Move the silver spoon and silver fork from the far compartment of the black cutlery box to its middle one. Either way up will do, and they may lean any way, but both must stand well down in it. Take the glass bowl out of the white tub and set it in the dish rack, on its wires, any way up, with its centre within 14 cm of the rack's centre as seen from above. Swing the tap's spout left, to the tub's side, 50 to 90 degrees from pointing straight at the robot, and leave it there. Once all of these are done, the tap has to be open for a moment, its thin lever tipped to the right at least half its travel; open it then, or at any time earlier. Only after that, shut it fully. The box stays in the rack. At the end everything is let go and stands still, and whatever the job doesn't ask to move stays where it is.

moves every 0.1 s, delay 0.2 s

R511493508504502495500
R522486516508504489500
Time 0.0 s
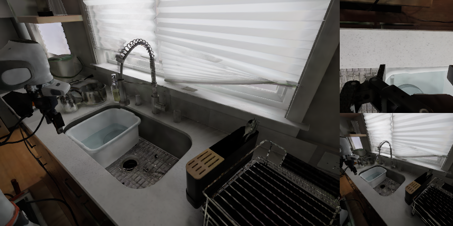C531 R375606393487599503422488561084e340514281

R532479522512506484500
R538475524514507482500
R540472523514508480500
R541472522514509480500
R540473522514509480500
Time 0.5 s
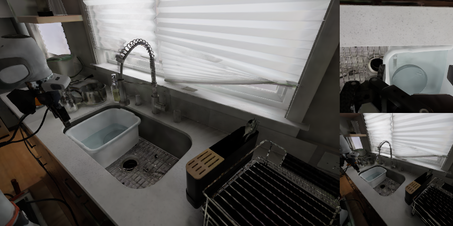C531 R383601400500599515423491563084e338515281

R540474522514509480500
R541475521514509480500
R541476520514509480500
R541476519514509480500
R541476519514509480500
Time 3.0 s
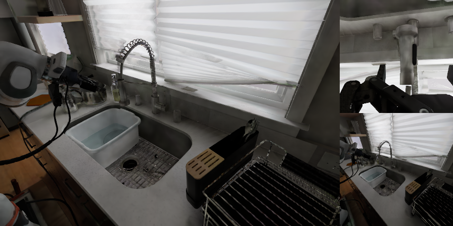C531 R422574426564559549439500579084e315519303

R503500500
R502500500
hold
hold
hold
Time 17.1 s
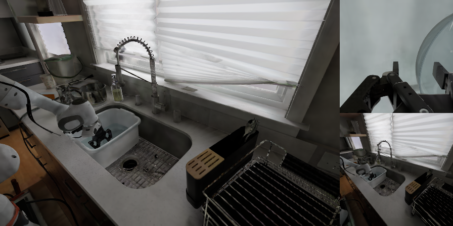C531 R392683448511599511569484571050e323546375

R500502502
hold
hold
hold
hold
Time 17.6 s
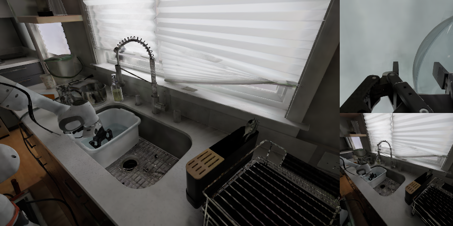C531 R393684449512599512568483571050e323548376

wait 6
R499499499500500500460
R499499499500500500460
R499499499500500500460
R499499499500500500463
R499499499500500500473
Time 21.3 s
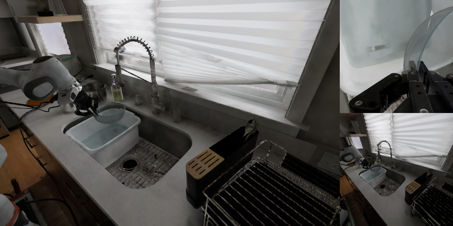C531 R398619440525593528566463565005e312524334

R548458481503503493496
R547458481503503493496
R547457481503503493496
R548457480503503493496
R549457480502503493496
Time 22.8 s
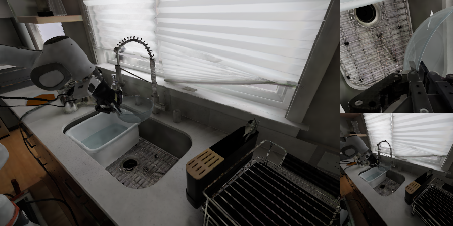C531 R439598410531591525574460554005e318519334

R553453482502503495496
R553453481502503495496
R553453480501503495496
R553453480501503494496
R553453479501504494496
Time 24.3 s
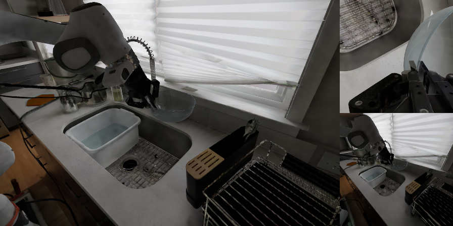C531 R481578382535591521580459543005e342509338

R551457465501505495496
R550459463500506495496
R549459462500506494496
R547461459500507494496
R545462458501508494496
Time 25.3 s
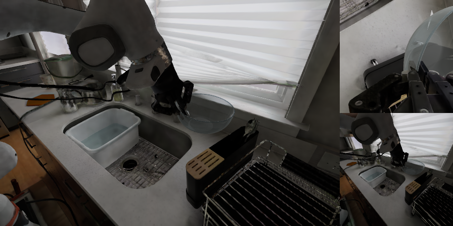C531 R505571357538591517585458533005e361505332

R542467451500511493496
R540467453501511493496
R534468463501509493496
R532468468500508493496
R530468471500508493496
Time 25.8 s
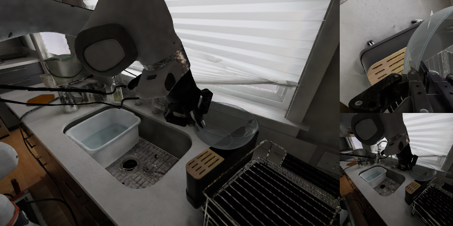C531 R514570341539591513588459525005e369504328

R528467473499508492496
R526467473499507492496
R525467475499507492496
R523467477499506492496
R522467479499506492496
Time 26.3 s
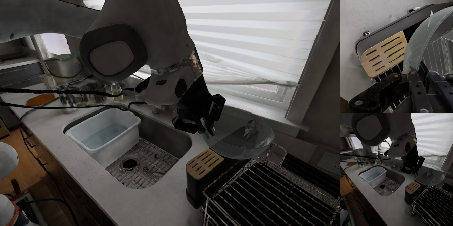C531 R519570335539591512589459521005e373504325

R522468479499506492496
R521468479499506492496
R521468479499506492496
R520468481499505492496
R518468484499505492496
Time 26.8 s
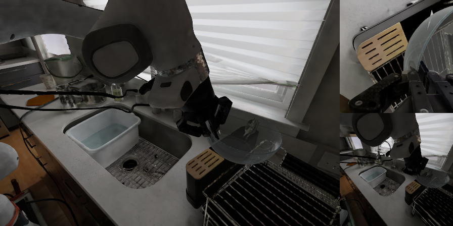C531 R521570331539591511589459519005e375505323

R517468486499505492496
R516468487499505492496
R515467487499504492496
R515468487499504492496
R512472488499504493496
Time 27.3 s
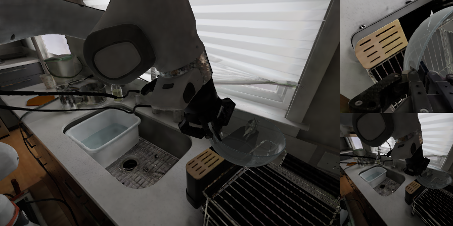C531 R522570330540591511589459518005e376505322

R507481492499503496496
R502491496
R499498499
R497502501
R497502501
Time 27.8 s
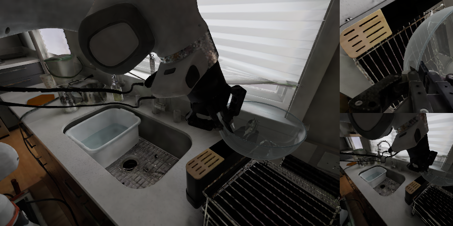C531 R527562326546588509587453515005e376505322

R497502501
R497502501
R497502501
R497502501
R497502501
R497502501
R498501500
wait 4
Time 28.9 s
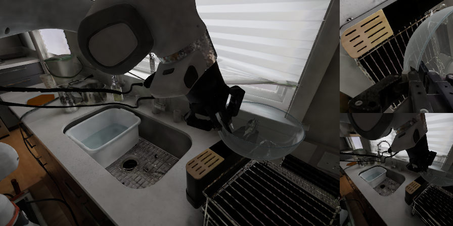C531 R526562327546589508587453515005e376505322

R512507494500505500496
R524514488500509500496
R536521485501513500496
R547525484502514499496
R554525484503515498496
R557523485504514498496
R555527488504513498496
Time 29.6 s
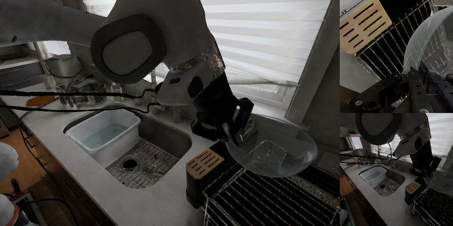C531 R531568321545589499589455504005e382506319

R552531490504512498496
R549534491504511498496
R540540495503508498496
R532545498503505498496
R525547500502503498496
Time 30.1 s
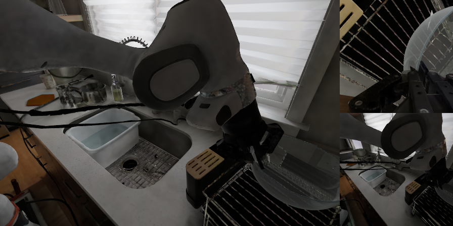C531 R544579315544589492588455488005e396510311

R518535502
R514532503
R510529503
R507529503
R506529503
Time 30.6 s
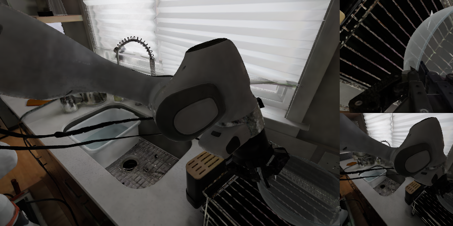C531 R549592314544589491588455483005e404515307

R505526503
R505521503
R505518503
R505516503
R505516503
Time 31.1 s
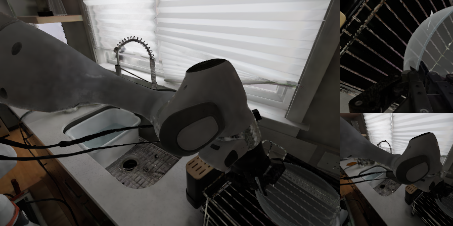C531 R550600313544589491587455483005e406516307

R505517504
R505515504
R504513504
R504512503
R504510503
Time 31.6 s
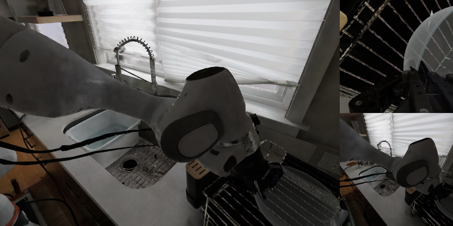C531 R550603313545589491587455483005e407517307

R504509503
R505508504500498498540
R505508504500498498540
R503507503500499499539
R500510502501500501529
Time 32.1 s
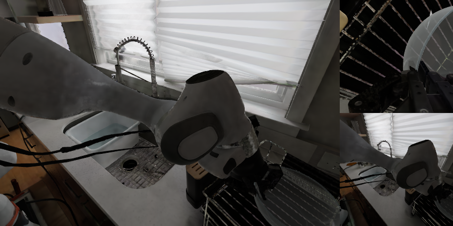C531 R551604314546588491587453484011e408517306

R498511501501500502520
R498509500501500502511
R498506500
R499502500
hold
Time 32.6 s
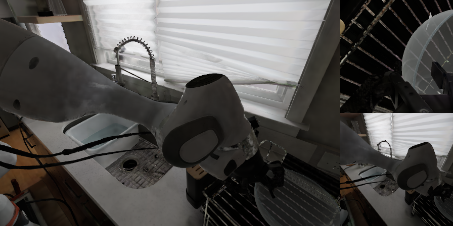C531 R551606314546588492587453484045e408518306

hold
hold
hold
hold
hold
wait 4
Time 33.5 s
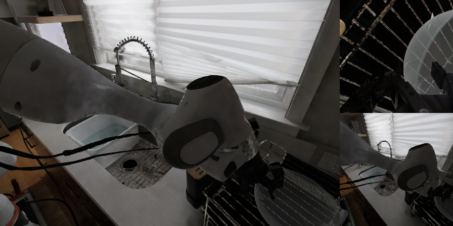C531 R551606314546588492587453483045e409518306

hold
R490480502499499500500
R481462505498499500500
R479449511494497501500
R479444516489496502500
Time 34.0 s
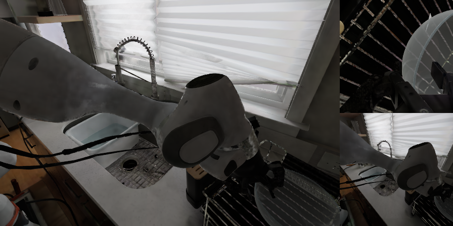C531 R551604315547588492587453483045e408517307

R484444523483493503500
R492446529480492504500
R499453532476490503500
R504460533474489503500
R505472534473489503500
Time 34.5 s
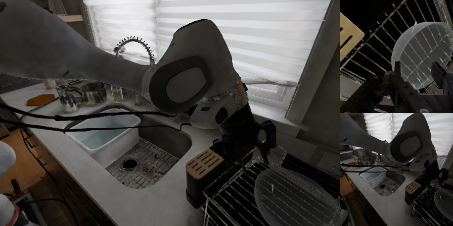C531 R546583323545587482589454497045e400512314

R506481534473489503500
R508491536473489503500
R509497537473489503500
R510501537473489503500
R510502538473489503500
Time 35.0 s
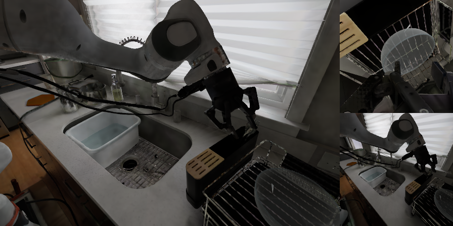C531 R543571338546580461589461524045e401513321

R510502539473489502500
R509502539473488502500
R511502541473488502500
R513503541473488502500
R522507541475490502500
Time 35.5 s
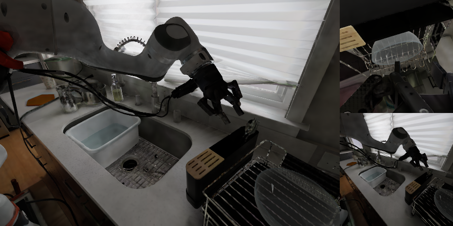C531 R542571354549566444585477548045e407518329

R529511540477491502500
R534514537480492501500
R531513526486495500500
R531512520490496500500
R530510515492497500500
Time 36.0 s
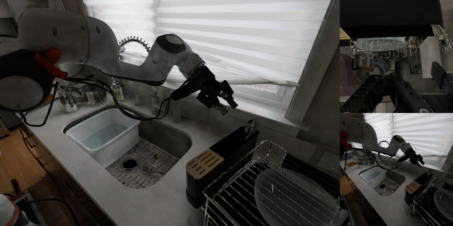C531 R545574369555551434578496562045e414526339

R529507513493498499500
R526507512494498499500
R523508512494499499500
R520507510495499498500
R519506509495499498500
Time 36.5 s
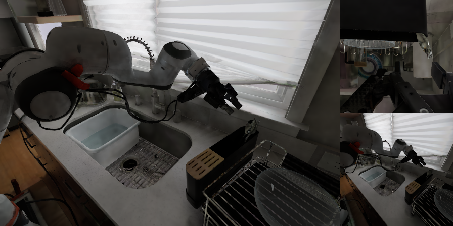C531 R552577375556548433576501565045e420535345

R517505508495499498500
R517505507495499498500
R516505507495499498500
R514504505496499498500
R511503503496499498500
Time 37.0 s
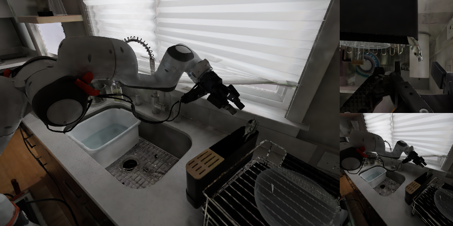C531 R555579377557546432576503565045e423541349

R509502502496500498500
R508501501496500498500
R508501501496500498500
R507501501497499498500
R506502501497499498500
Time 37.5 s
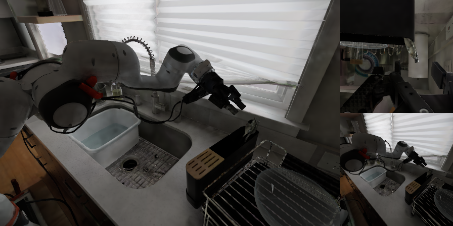C531 R557579378557545432575504566045e424544350

R504502500
R503501500
hold
hold
hold
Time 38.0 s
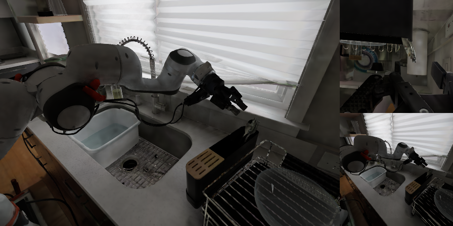C531 R558580378558542431575505566045e425546351

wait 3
R507504492
R514508483
R521513476
R524517472
R523518474
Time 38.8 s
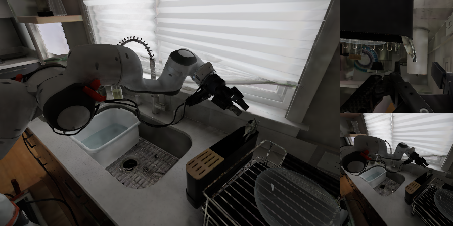C531 R560580376558542430575504566045e425546351

R520517478
R510512482500500502500
R502508485499501503500
R492505487499502504500
R485504488498502505500
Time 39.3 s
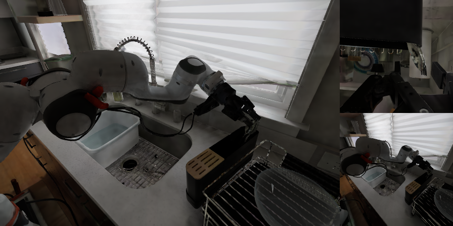C531 R567585367558541430576505565045e428548347

R479504486497503506500
R474504483497503507500
R472506482497503507500
R472508481498503506500
R475508483498503505500
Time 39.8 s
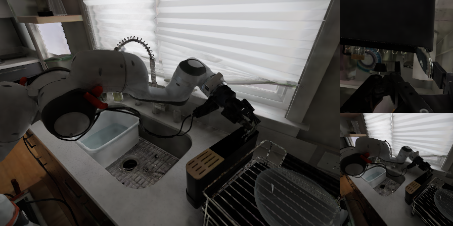C531 R565586364555541427577509564045e428547347

R478508485499503504500
R481506488500502503500
R484505490501502502500
R486503492501502502460
R487502493502502501460
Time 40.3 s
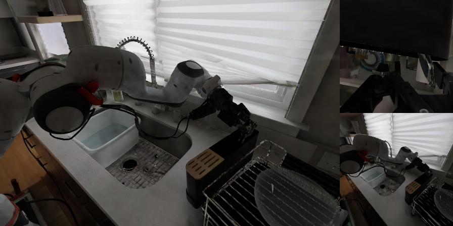C531 R561588361553541425577515562045e426543345

R488503493502502501460
R488503493502502501468
R489503494502502501477
R491504496501501501487
R494506499501501501488
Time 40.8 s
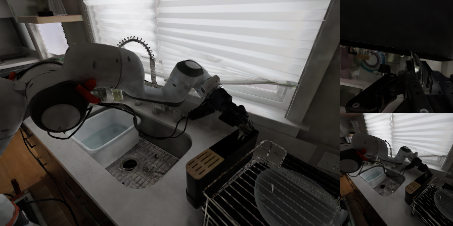C531 R559587360552541425577515562013e425541345

R497507500500500501489
R499508501500500501489
R500508501
R501507501
R501507501
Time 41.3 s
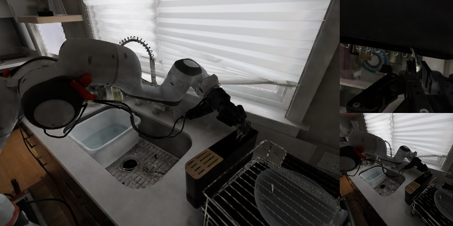C531 R557587359551542425578514561011e424539344

R501507501
R503488503
R505469505
R505449506500498501490
R507430508500497501490
R507417508499496500490
R506413508499496500490
R505427507498496501490
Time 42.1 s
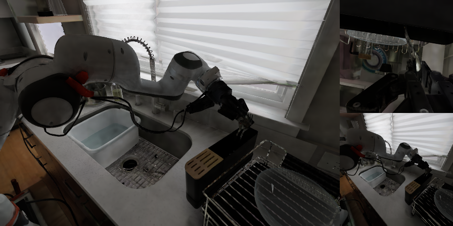C531 R558578359552543426577514562011e423538344

R505441505498497501490
R506461503497498501490
R506475502497499501490
R506483501497499500490
R505486502
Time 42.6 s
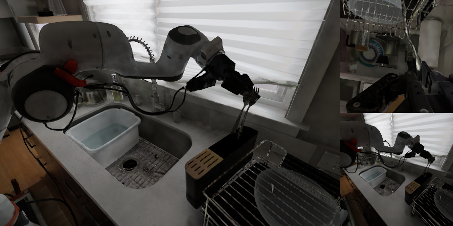C531 R558559361554544428575513565011e421535344

R505487502
R505487502
R505487502
R505486501
R505486500
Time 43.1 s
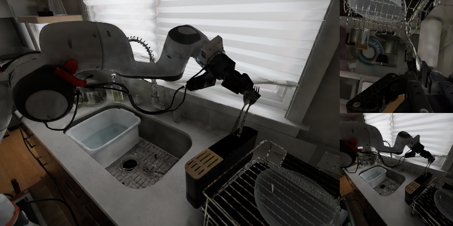C531 R558558361554543428574515565011e421535344

R504489499
R503492499
R502496499
hold
hold
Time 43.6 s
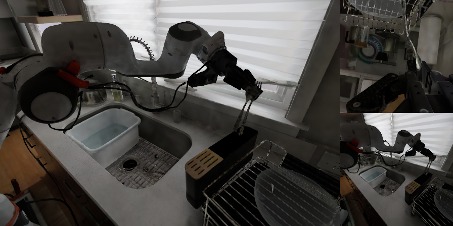C531 R559555361555543428574515565011e421537345

hold
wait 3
R487500490500501500490
R476500480500502500490
R469500475500503500490
R462500469501503500490
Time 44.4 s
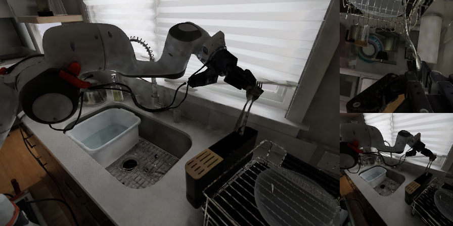C531 R559555361555542427575515565011e421536345

R457501466502503500490
R457510468502503500490
R459519471502502500490
R469530479
R478537486503500500490
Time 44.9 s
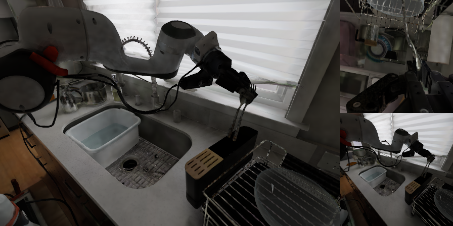C531 R550554353551541424577516561011e415527340

R485546490503499500490
R489551493504499499490
R491550495504499499490
R492546496504499499490
R494539497503499499490
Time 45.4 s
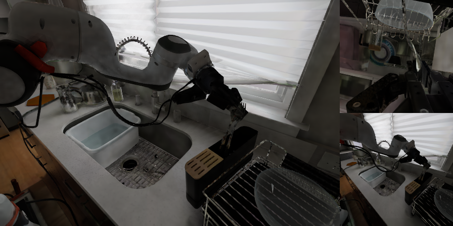C531 R545567349550541423578518560011e411523338

R495534498503499499490
R497529499503499498490
R498524499503499498490
R499520499502499498490
R499516500502499498490
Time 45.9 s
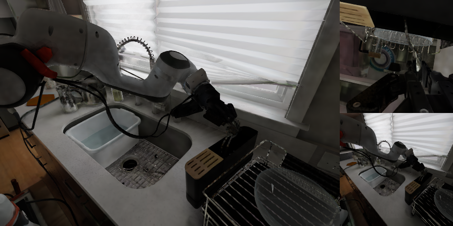C531 R544580348549542424578518560011e412523338

R499514500502499498490
R499514501502499498490
R499514500502498498490
R500514500502498498490
R499511500502499498490
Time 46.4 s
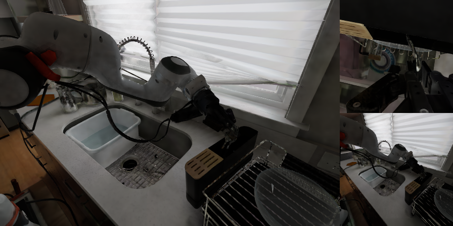C531 R543584348549542424578518560011e412524338

R499508500502499498490
R499506501502499498540
R499504501502499498540
R499504501502499498540
R499504500502499498540
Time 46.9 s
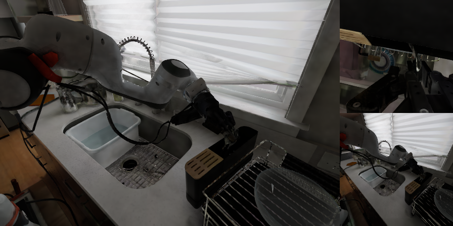C531 R544586348549542424578518560016e413525338

R499504500502499498540
R498503499502499499535
R497501499501499499526
R497498499500500500517
R497496499500500500507
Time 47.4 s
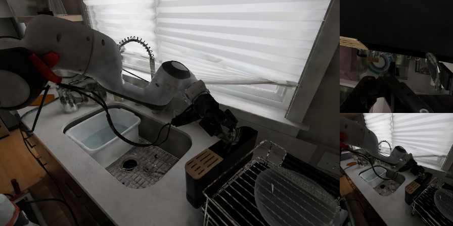C531 R544588348551542425578515561062e413524338

R498497499
R499498499
hold
hold
hold
